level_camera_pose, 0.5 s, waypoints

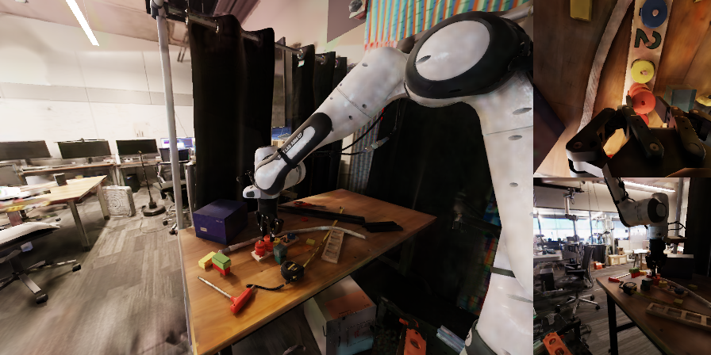R -4 391 615, 1 100 0, 68 -1 -74, 35. Camera 457, -1 24 97, 100 3 0
R499598404501600500568499426035

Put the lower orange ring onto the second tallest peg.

R499599404500600500567499426000
